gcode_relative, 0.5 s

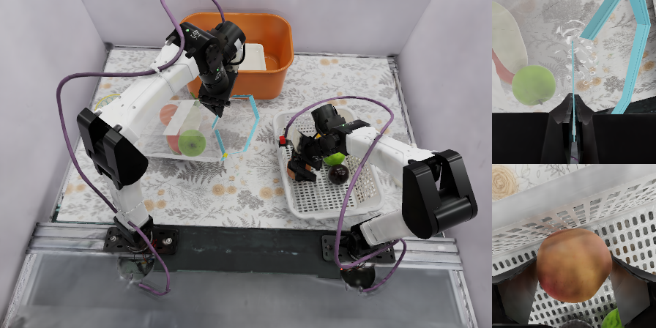R 234 -141 48, 8 55 -83, 99 -16 -1, 74. L 297 93 225, 29 -13 -95, -30 -95 4, 1. Camera -180 20 853, 46 0 -89, 4 -100 2

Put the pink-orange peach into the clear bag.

T1 G91 G1 X-1.2 Y-5.9 Z54.6 A1.3 B0.9 C-0.9 S34.0
T2 G91 G1 X0.0 Y0.0 Z0.0 A0.0 B0.0 C0.0 S0.2
